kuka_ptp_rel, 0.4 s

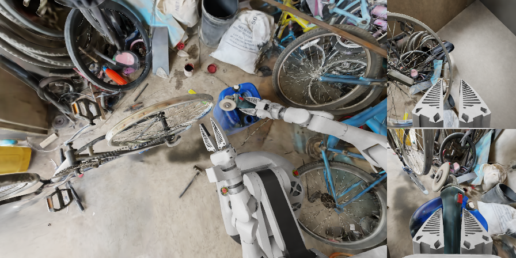R joints 0 -39 -65 -103 39 -52 3, 645 8 512, 56 42 -72, 79 -52 32, 61. L joints 81 -3 -10 -159 -58 20 29, 512 305 834, 99 17 4, 7 -62 78, 53. Camera 398 392 1416, 18 -5 -98, -23 -97 0

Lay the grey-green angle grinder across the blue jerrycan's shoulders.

R: PTP_REL {A1 6.14, A2 -4.07, A3 -9.50, A4 3.50, A5 -12.42, A6 13.98, A7 13.32}
R: GRIP(20.2)
L: GRIP(54.5)
